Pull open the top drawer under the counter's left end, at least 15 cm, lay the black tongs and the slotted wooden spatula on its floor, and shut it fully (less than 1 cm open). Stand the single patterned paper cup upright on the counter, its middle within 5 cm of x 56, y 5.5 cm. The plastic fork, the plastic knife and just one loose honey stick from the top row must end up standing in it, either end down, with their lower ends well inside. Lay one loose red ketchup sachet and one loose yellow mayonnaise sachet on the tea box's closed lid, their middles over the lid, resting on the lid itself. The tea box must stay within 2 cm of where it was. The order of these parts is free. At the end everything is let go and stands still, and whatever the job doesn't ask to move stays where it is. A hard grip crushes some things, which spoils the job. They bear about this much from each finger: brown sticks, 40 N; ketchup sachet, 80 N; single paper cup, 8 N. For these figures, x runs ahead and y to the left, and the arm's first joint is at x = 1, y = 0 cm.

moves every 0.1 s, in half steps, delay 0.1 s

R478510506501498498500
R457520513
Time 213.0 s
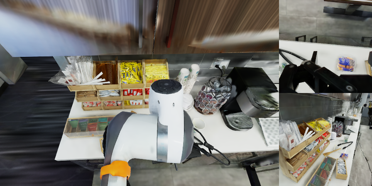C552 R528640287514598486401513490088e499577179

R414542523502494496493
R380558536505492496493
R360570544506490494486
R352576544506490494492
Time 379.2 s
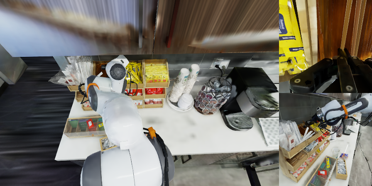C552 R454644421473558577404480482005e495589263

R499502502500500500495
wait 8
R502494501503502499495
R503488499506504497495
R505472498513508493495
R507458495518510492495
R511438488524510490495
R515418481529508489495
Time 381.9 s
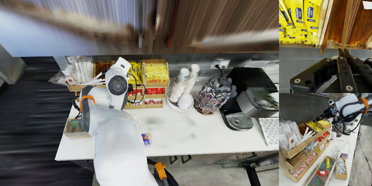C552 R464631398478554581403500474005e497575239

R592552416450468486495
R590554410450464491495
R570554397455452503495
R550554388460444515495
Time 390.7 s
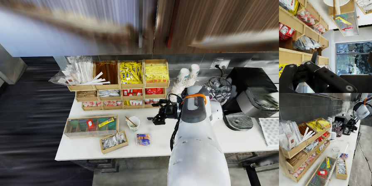C552 R515661343419552529466500406088e512574232

R503518506
R502514508
R501508507
R502504505
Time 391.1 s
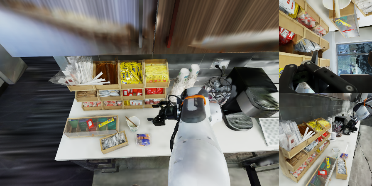C552 R515663343420552529465499406088e513574233

R502498505
R503496504
R500494504
R500494504
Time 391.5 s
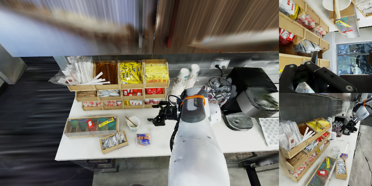C552 R515664343420552529465499406088e513574233

R500494504
R500496504
R501496503
hold
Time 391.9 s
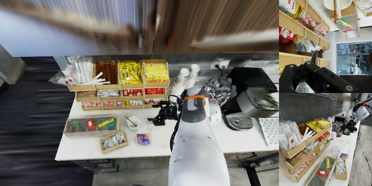C552 R515664344420552530465500406088e513574233

hold
hold
hold
hold
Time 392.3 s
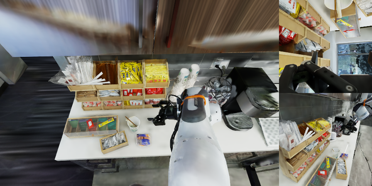C552 R515663344420552530465500406088e513574233

hold
hold
hold
hold
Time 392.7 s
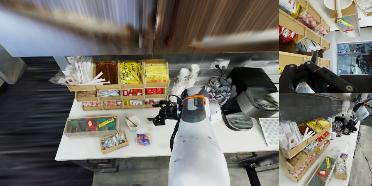C552 R515663344420552530465500406088e513574233

hold
hold
hold
hold
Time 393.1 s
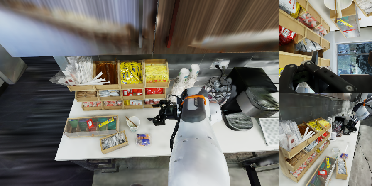C552 R515663344420552530465500406088e513574233

done
